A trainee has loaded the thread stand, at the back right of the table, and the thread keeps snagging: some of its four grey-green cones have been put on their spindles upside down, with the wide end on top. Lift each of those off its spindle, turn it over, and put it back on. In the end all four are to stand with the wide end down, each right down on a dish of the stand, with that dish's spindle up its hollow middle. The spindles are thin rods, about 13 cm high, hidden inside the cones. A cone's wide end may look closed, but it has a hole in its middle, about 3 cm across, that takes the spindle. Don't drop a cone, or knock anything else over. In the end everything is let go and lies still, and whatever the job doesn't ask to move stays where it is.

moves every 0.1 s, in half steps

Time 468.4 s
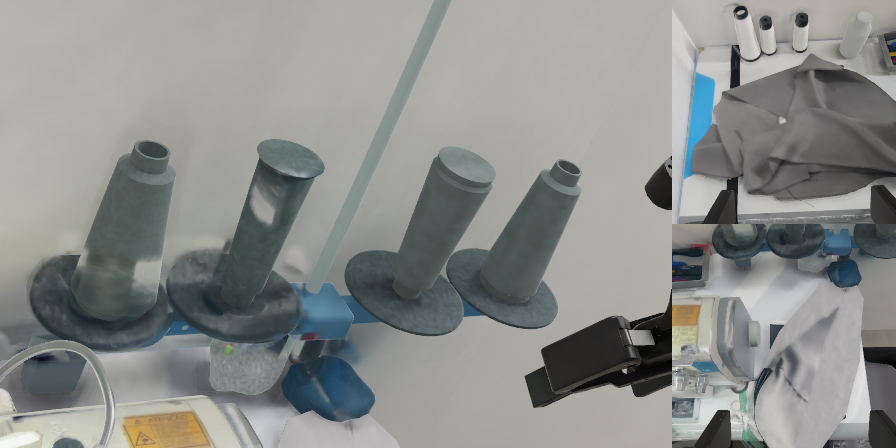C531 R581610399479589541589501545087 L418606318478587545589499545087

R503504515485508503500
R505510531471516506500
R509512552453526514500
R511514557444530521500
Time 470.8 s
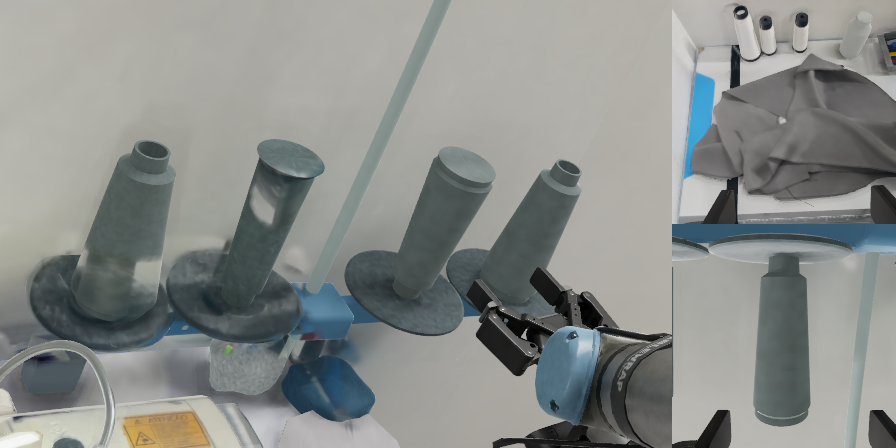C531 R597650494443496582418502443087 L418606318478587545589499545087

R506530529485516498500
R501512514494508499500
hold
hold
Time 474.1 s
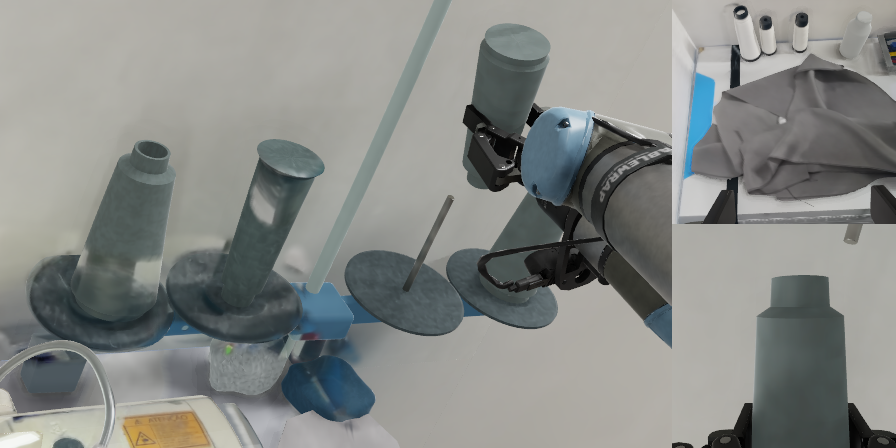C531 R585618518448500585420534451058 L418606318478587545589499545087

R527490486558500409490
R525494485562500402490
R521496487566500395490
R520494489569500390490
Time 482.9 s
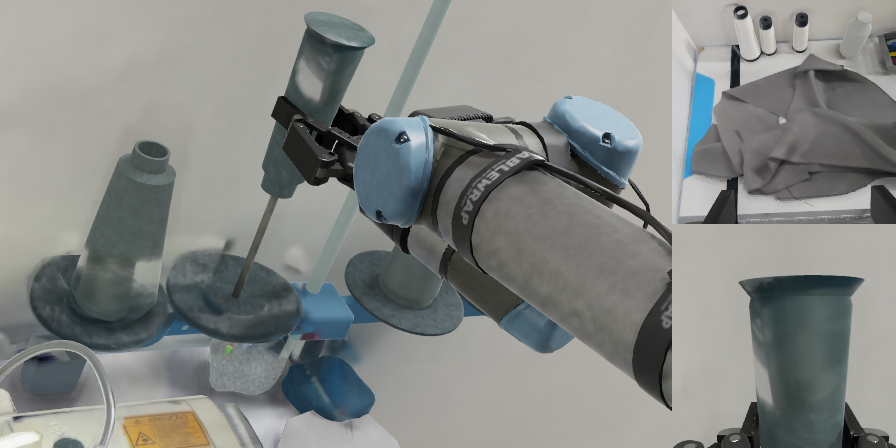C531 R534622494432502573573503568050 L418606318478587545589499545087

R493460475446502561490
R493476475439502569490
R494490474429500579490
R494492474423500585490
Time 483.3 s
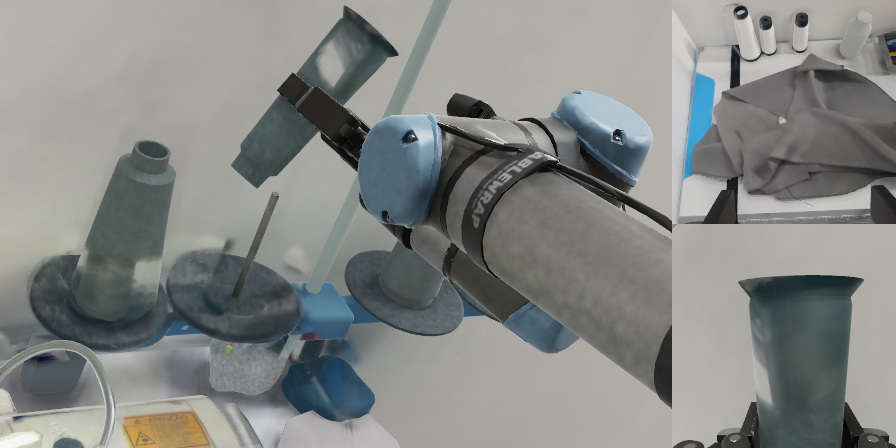C531 R533618490432501573561556556050 L418606318478587545589499545087

R497492477416500592490
R497494482413502595490
R499496490411502598490
R499496495410502600490
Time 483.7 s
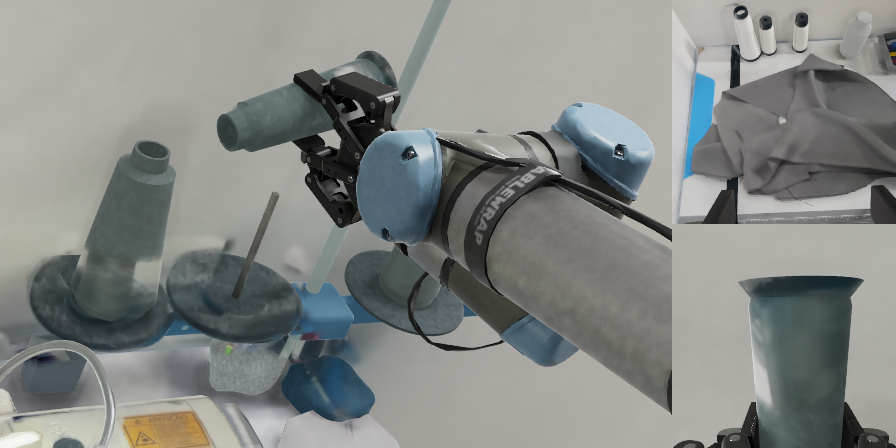C531 R533618486432501573505600503050 L418606318478587545589499545087

R502500504410502600490
R503500511411500598490
R505504519414500593490
R507504525417500591490
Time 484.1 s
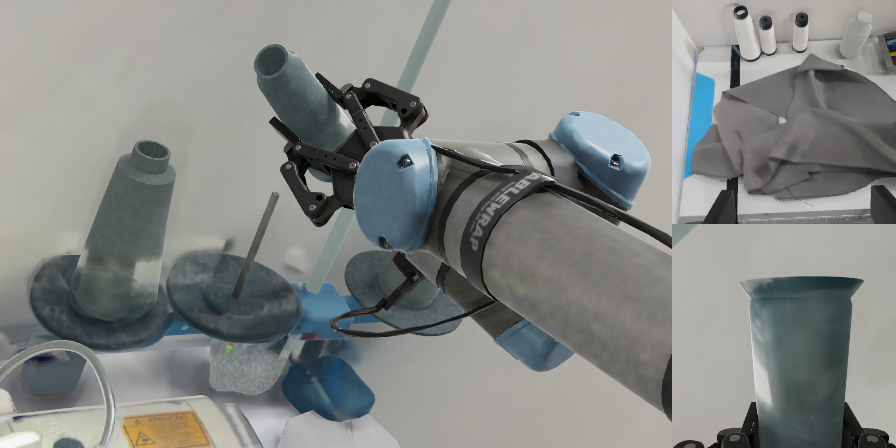C531 R533619488432501573449571451050 L418606318478587545589499545087

R507506527424502583490
R507506527429502579490
R508504526440502567490
R508504523448500558490
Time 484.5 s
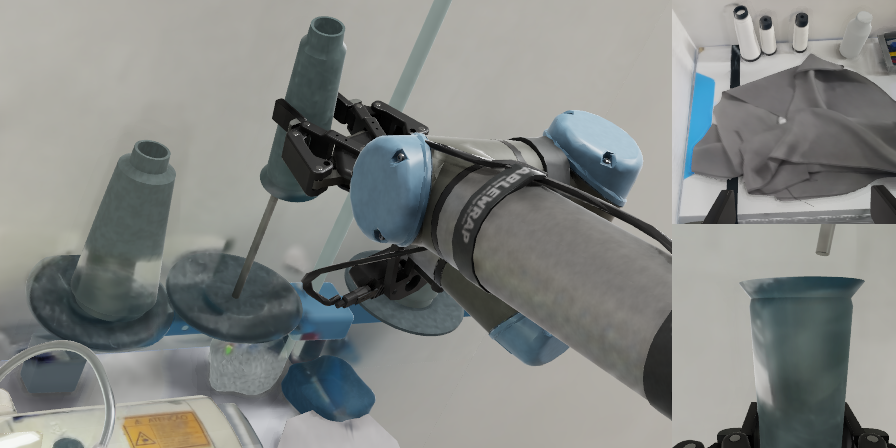C531 R534620493432501573427514433050 L418606318478587545589499545087

R504500514469500533490
R500498507488500514490
R500496500
R500496500
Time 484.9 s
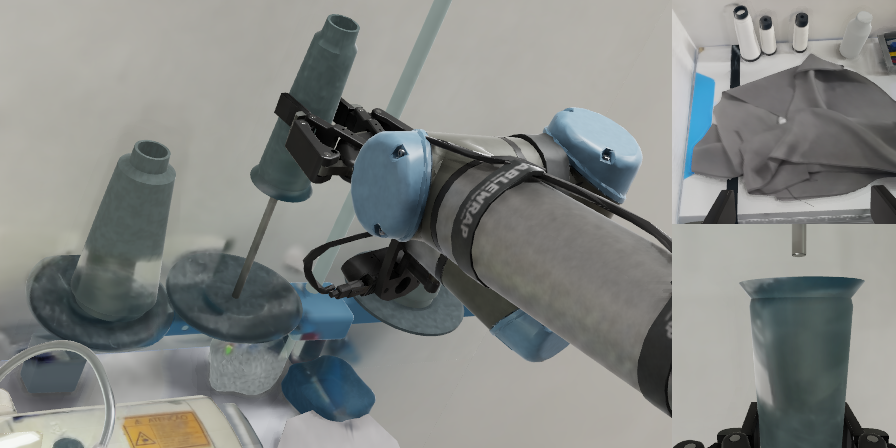C531 R535621494432501573427500432050 L418606318478587545589499545087

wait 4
R499506502
R501516503
R501536503
R501552503
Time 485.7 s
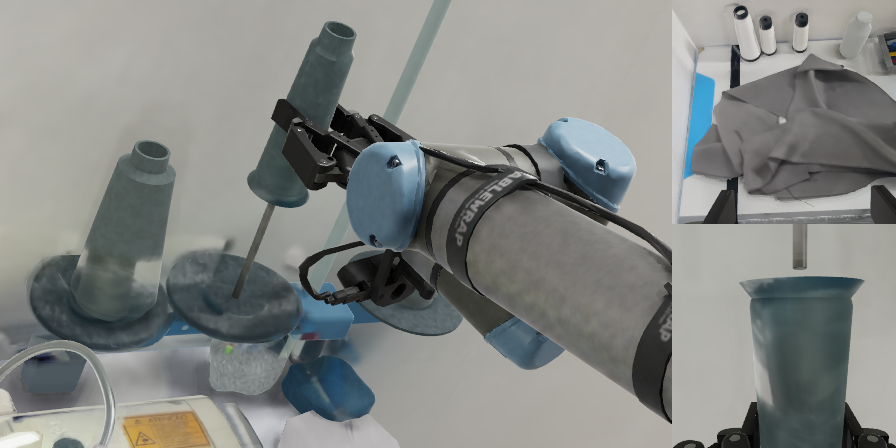C531 R535622494432500573427500432050 L418606318478587545589499545087

R500578500
R500594500
R500612500
R499616502
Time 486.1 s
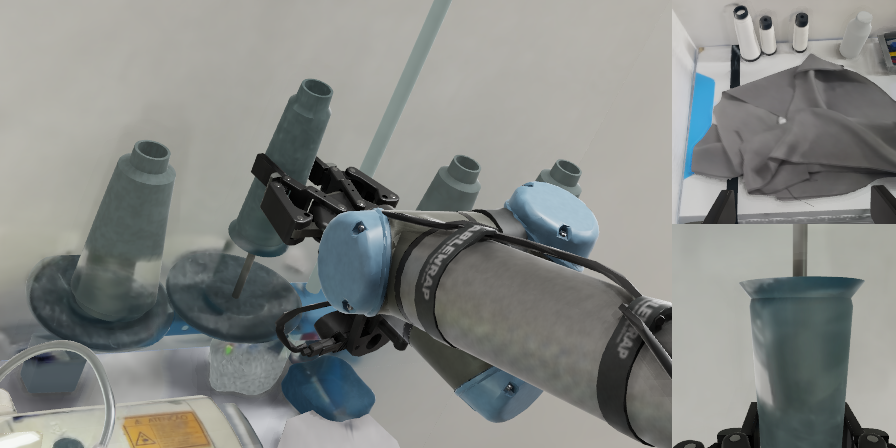C531 R535640494432500573427500432050 L418606318478587545589499545087

R499604502
R500586500
R500558500
R500544500
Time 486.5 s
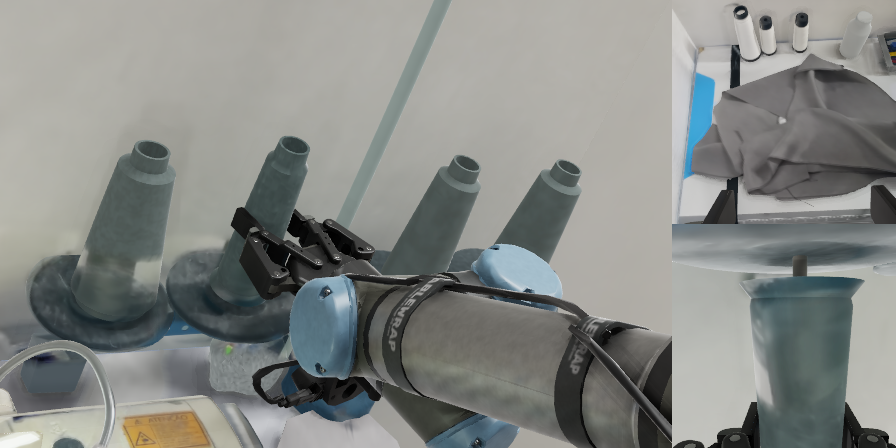C531 R535654495432501573427500432050 L418606318478587545589499545087

R500522500
R500514500
R500506500
R500504500
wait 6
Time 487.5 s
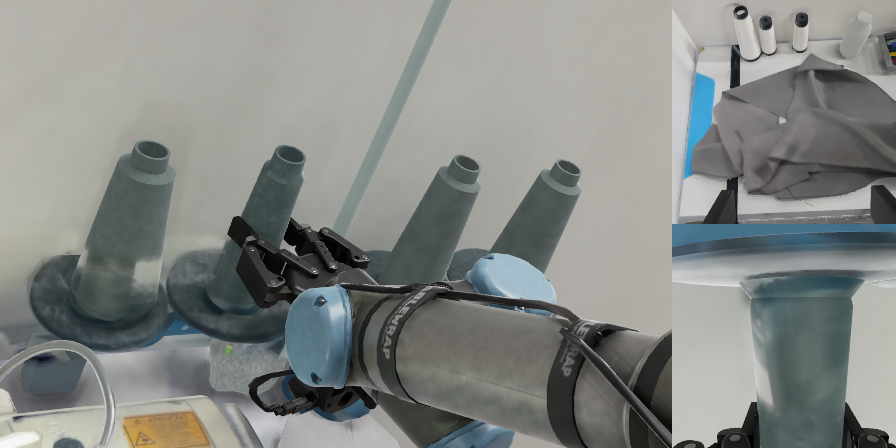C531 R535656495432501573427500432050 L418606318478587545589499545087

R500502500500500500538
R500502500500500500538
R519498479500500500538
R539492460500500500530
